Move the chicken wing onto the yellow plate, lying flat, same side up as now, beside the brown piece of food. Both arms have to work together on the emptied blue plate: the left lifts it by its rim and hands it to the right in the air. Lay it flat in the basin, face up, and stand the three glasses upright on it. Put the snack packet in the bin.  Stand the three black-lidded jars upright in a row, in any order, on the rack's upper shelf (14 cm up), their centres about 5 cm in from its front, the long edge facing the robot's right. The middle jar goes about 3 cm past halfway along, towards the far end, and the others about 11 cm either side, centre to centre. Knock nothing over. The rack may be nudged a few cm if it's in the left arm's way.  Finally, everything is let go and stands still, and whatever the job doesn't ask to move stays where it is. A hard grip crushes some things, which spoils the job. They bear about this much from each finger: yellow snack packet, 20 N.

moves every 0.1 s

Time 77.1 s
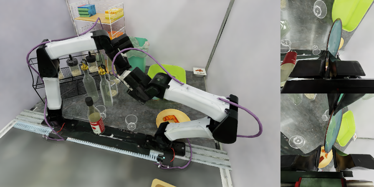C543 R508623380482561577559444558041 L491616399536588530590458515004

R491501505499497504500
R490501502499496504500
R490501500498496503500
R491500499498496504500
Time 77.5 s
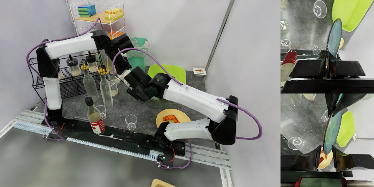C543 R507623381482561577559444558041 L491616399536588530590458515004

R491500499498497504460
R492499499499497504460
R493499499499497503473
R495498500500498503500 L499502500
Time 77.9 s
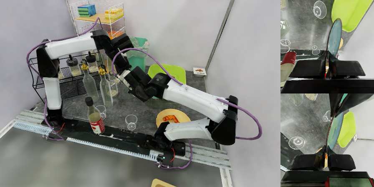C543 R507624381481562576558445560006 L491615399536588530589458516004

R495498500500499503495
R495498500500499503495
R495497500500499503495
R496497500
R496497500
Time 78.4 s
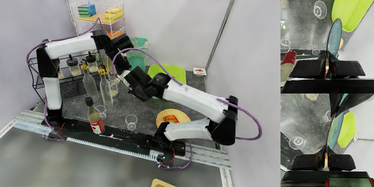C543 R506624381481562576558445560006 L491616399536588530589458516004

R496497500
R497497500
R497497501
R497497501
R497497501
R498497501
R498497501
R498497501
R498497501
R498497501
R498497501
R498497501
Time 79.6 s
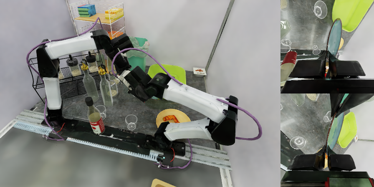C543 R506624380479563575558446561006 L491616399536589530590458516004

R498497501
R499497501
R499497501
R499497501
R499497501
R499498501
R499498501
R499498501
R499498501
R499498501
R498498501 L501500500500499500537
R498498501 L501501500500499500537
L499501499500499501531
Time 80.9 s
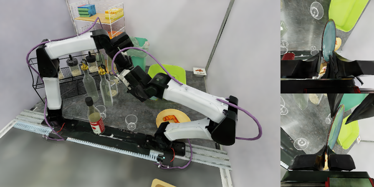C543 R504624380476562574560450562005 L493614400540586531588454515039

R507498502502501497496 L492507499499499504500
R507498502502501496496 L492508498498499505500
R507498501502501496496 L492508498498499505500
R507500502502501495496 L492508498498499505500
R507499501502501496496 L483498494498499507500
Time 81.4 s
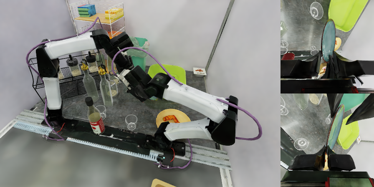C543 R504624380476562574560449562005 L493614400539587531588455515040

R507499502502502496496 L475490490497498510500
R507499501501502496496 L473477486497498509500
R506500501501502497496 L474471484498498508500
R506499501 L479478486501501508500
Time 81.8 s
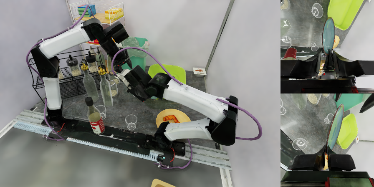C543 R504623381477561576560448561005 L488601397541586531587453516040

R505501500 L483487489503503508500
R503502499 L486492495509508508500
R502502499 L488489499514513507500
R497496507499494497496 L489479507521518505500
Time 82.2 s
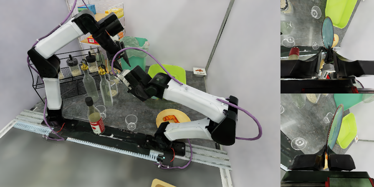C543 R505623381478562576559446561005 L485593396544583535587451507040

R493489514499488496496 L490468514525522502500
R497485528498486494496 L489460525529524499500
R499485537497484493496 L489455532531525497500
R505489548496483492496 L484461537531526498540
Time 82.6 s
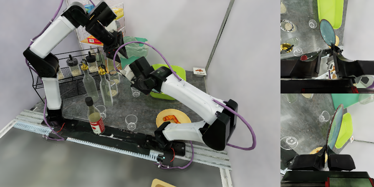C543 R511619389484566574552442563005 L482582401554573543584451477046

R509492554495482491496 L480467539530528498540
R512495558495482493496 L473474536530529499532
R513496560496481494496 L470479535531530500506
R514497560497481496496 L467481534532530500500
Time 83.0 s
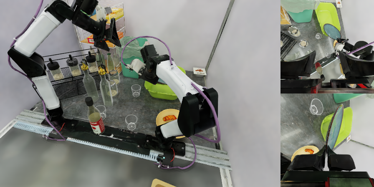C543 R522621406492576564540444572005 L470574414564560548576460449083

R516496560498482497496 L467481533533531499500
R517498559498482498496 L466486531533530499500
R519501557497482499496 L467490530533530499500
R521505553496483500496 L470493527531527499500
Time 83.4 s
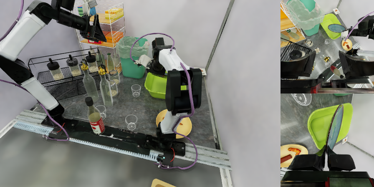C543 R533623421495582558531446579005 L455570424572548550566475429083

R522508549494483500496 L473494525530525499500
R521510544494484501496 L479496522526522499500
R519511541494485502496 L482498520522519500500
R514510536495486503496 L487500518515514500500
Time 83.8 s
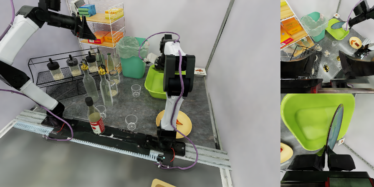C543 R547627438498587549519452586005 L441569433579536550556494417083

R511509532496487503496 L489504517509509501500
R504510525498488504496 L497505510505507500500
R498511518499490505496 L502507506502506500500
R491516508499493507496 L506507503501506500500
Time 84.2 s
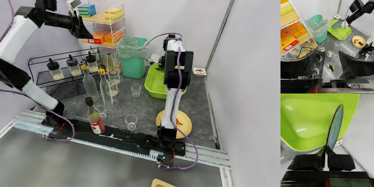C543 R553631445500589545511456589005 L437568436580533550553499416083

R486518502500496508496 L506506503500505500500
R485513501501497509496 L506506503500505500500
R486511500502497509496 L506506503500504500500
R485507500502497509496 L505506504500503500500
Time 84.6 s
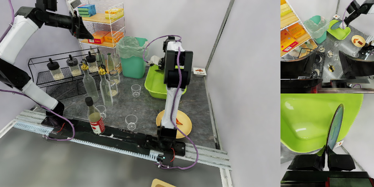C543 R553634446500590544510457590005 L438568435581533548551500414083

R486506500502497509496 L503506504
R486504500502497509496 L502504504
R485504500502497509496 L501502503
R486503499502497509496 L501501502
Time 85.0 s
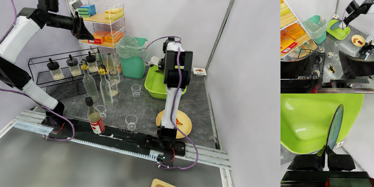C543 R552636446499590543510457590005 L439569436582533547550499413083

R487500500502497509496
R489496501502498507496
R492493502503499505496
R496493501503500503496
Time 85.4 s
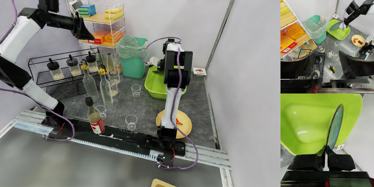C543 R549637446493590543510457590005 L439570437582533547550499413083

R498493500
R500494500
R501498499
R501502499
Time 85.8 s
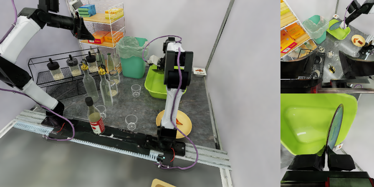C543 R549634446492588546511455589005 L439570437582533547550499413083

R501504499
R501504499
R501504499
R501503499
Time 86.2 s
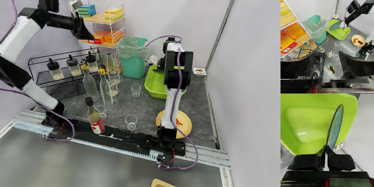C543 R549635446492588546511455589005 L439570437582533547550499413083

R501502500
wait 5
R503510507500494499496
R505518514502489498496
R506527514502489498496
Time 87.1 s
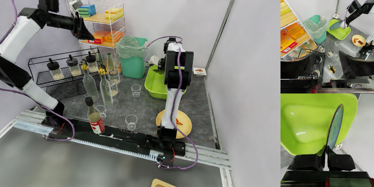C543 R551636447492588547509454588005 L439570437582533547550500414083

R503536513501490499496
R498538508499492500496
R495535506499494501496
R494523505500496501496
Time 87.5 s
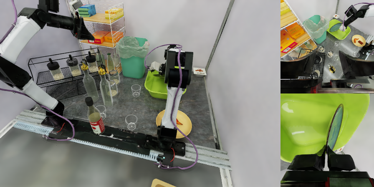C543 R552646447491589545505456589005 L439570437582533547550500414083

R494515504
R494514500
R494518494
R494521489499497501496
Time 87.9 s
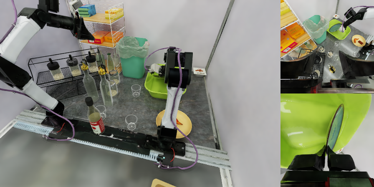C543 R552648448491587548504453588005 L439570437582533547550500414083

R493523483497497501496
R493525480495497501496
R493529478494497502496
R493533476492497502496
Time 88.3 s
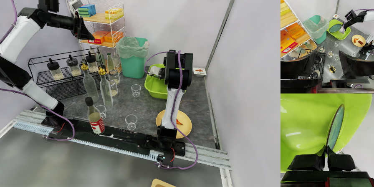C543 R552651447492585553504448585005 L439570437582533547550500414083

R493537474491497502496
R493541473490498502496
R493545472488498502496
R493547471488498503509
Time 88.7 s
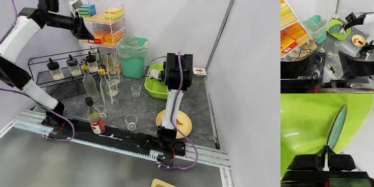C543 R552654446493583555503445583006 L439570437582533547550500414083

R493548471487498503500
R493551470486498503514
R493549473487498503500
R493543476487498503500
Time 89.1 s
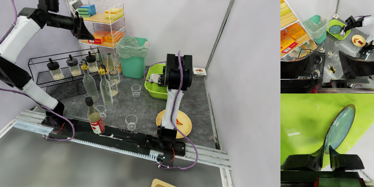C543 R552662442492585553503448585019 L439570437582533547550500414083

R494534482489498503490
R494525487491498503489
R494522487492498503492
R494523486491498503500
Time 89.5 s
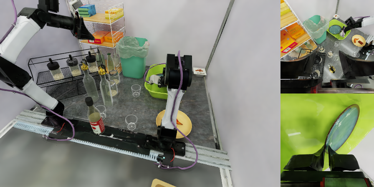C543 R552663442492585552503448585011 L439570437582533547550500414083

R493524484490498503500
R493524484490498503500
R493523484490498503500
R494520484491498502500
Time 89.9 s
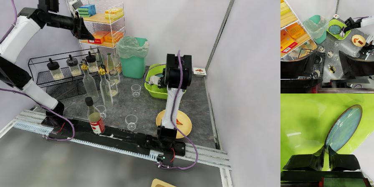C543 R552665442492585551503449586013 L439570437582533547550500414083

R494515485492499502505
R495512486493499502500
R495511487494499502500
R495510487494499502500
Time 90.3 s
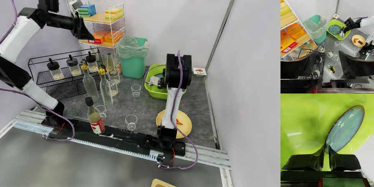C543 R552666442491586550502450586014 L439570437582533547550500414083

R495509488494500502500
R496508488495500502500
R496507489495500502500
R497506490495500501500
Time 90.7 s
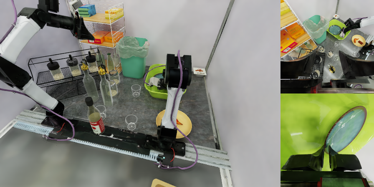C543 R551668441490587549502451587015 L439570437582533547550499414083

R499504493497500500490
R499503494
R500502495
R500502495
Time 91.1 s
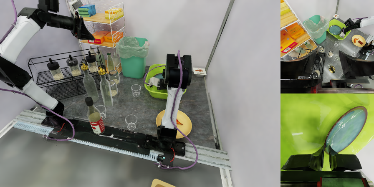C543 R551668440490587548502452588015 L439570437582533547550499414083

R501502495498501500522
R500502495498501500522
R501501497498501500520
R501499502
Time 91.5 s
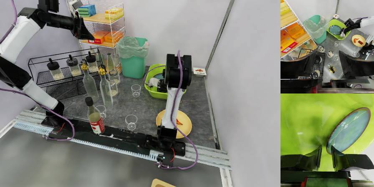C543 R550669438489589545502455589034 L439570437582533547550499414083

R502499503
R502500503
R502487497500501500500
R502474491498501500500
R504460487
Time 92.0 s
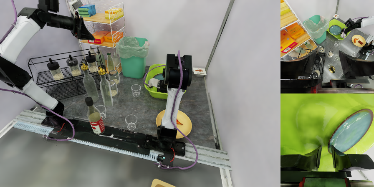C543 R549668434487591539501461592037 L439570437582533547550499414083

R508446491503502499500
R512441501508505499500
R516436514515508498500
R517437526518517498500
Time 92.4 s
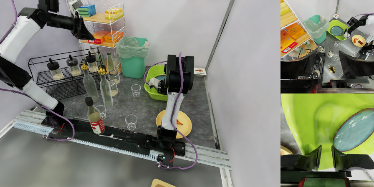C543 R548663421485595526505474597037 L439570437582533547550499414083

R516439533520524498500
R511436540522531499500
R506432545524535498500
R497429550526538498500
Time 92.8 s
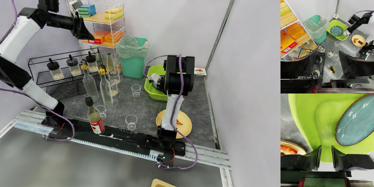C543 R547657418489596525530480593037 L439570437582533547550499414083

R492428554527541498500
R487431555528542499540
R485435554529543500540
R482441550529543501536
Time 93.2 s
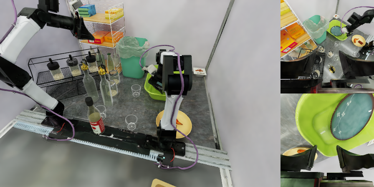C543 R540648420497596529555477581075 L439570437582533547550499414083

R479447548529543502509
R476452546529544503506
R474456546530544504500
R473459545531544505500
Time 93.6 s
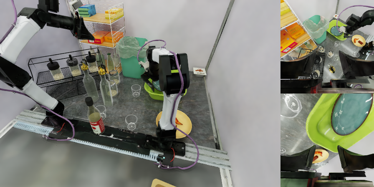C543 R530643420509595530581475553083 L439570437582533547550499414083

R471460545532543505500
R470462545533543506500
R468465546534543507500
R467469546534543507500
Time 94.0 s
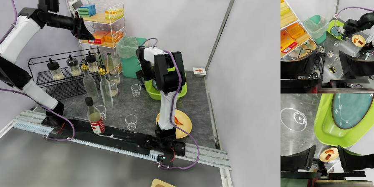C543 R521642418518594530593473526083 L439570437582533547550499414083

R466472547534543508500
R464474546535543508500
R462476545535543508500
R460476543536542508500
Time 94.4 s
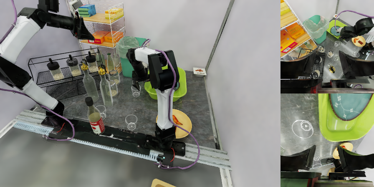C543 R511644417530591527595472486083 L439570437582533547550499414083

R458477543536542508500
R459478543536540508500
R460479543536538509500
R466481544535534509500
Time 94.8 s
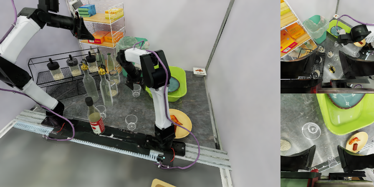C543 R501646416539589525587474457083 L439570437582533547550499414083

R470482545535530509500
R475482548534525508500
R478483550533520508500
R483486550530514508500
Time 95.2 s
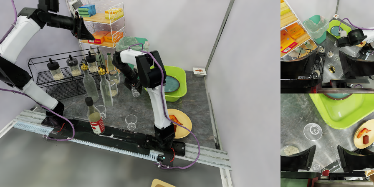C543 R497648416545587522573479434083 L439570437582533547550499414083

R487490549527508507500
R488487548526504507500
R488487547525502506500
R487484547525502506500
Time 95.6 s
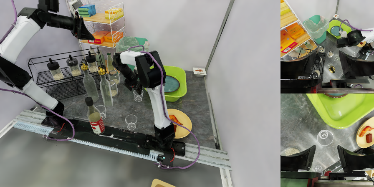C543 R497650416545587521570480432083 L439570437582533547550499414083

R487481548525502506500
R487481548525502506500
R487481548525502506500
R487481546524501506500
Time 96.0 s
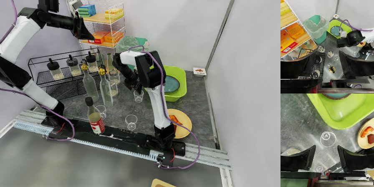C543 R497650418545586525570483431083 L439570437582533547550499414083

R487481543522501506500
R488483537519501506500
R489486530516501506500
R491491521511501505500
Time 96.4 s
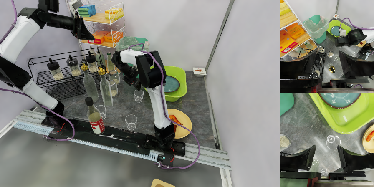C543 R496647424545583534570492429083 L439570437582533547550499414083

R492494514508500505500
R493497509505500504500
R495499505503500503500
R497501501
